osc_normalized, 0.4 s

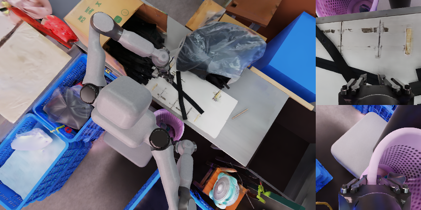R 3 -252 -93, -14 37 -92, 76 63 14, 14. L 365 -54 24, -5 -34 -94, 0 94 -34, 26. Camera -9 -201 1372, 14 10 -98, 56 -83 0

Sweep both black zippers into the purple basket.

[0.000, 0.000, 0.000, 0.000, 0.000, 0.000, 1.00, -0.024, 0.012, 0.125, 0.000, 0.000, 0.000, 0.38]
